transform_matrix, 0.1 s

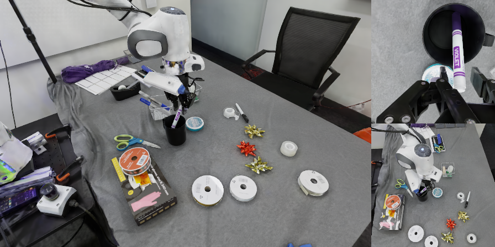R 585 -189 129, 0 0 -100, -30 95 1, 38. Camera 264 -721 618, 40 62 -67, 82 -57 -5
matrix: -0.955 -0.297 -0.003 0.585 -0.297 0.955 0.005 -0.189 0.002 0.005 -1.000 0.129; gripper: 0.038

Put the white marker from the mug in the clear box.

matrix: -0.964 -0.266 -0.003 0.583 -0.266 0.964 0.005 -0.189 0.002 0.005 -1.000 0.131; gripper: 0.000
